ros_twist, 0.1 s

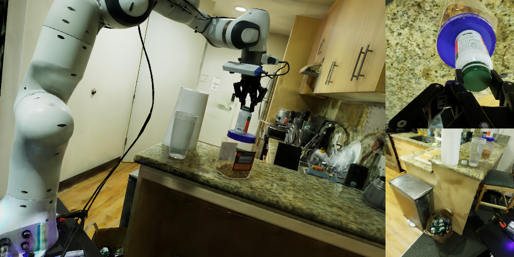R 674 -115 276, 28 1 -96, 0 100 1, 38. Camera -200 -668 344, 72 67 -19, 69 -69 22

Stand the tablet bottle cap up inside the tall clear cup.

twist: {linear: {x: -0.022, y: 0.045, z: 0.111}, angular: {x: 0.00, y: 0.00, z: 0.00}}
gripper: {position: 0.000}
